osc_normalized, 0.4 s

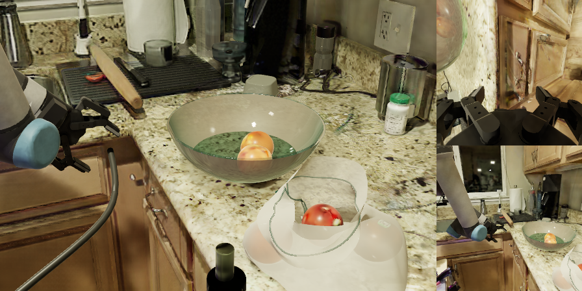R 466 253 23, 67 -21 -71, -68 21 -70, 85. Camera 80 -570 488, 57 68 -46, 77 -64 0

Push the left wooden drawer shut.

done
